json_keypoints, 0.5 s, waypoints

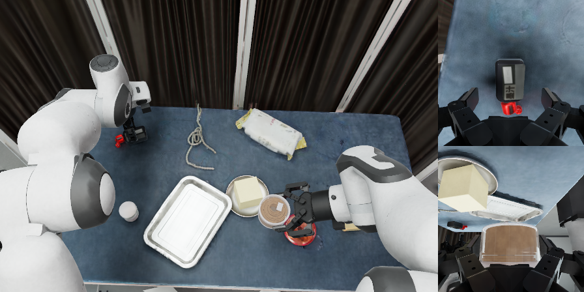R 367 -137 158, -2 85 -53, -100 -2 1, 75. L 658 315 70, 1 1 -100, -94 -35 -1, 85. Camera 68 -2 1124, 45 2 -89, 5 -100 0
{"right": {"points": [370.2, -239.1, 221.1, 414.6, -136.3, 157.2, 320.0, -138.6, 157.8]}, "left": {"points": [657.1, 313.7, 190.1, 609.0, 296.6, 69.6, 706.9, 333.4, 70.6]}}

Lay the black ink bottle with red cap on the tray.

{"right": {"points": [370.2, -239.2, 221.1, 394.7, -136.7, 157.3, 339.8, -138.1, 157.7]}, "left": {"points": [658.8, 315.2, 142.3, 616.6, 300.7, 22.2, 701.0, 330.9, 22.4]}}
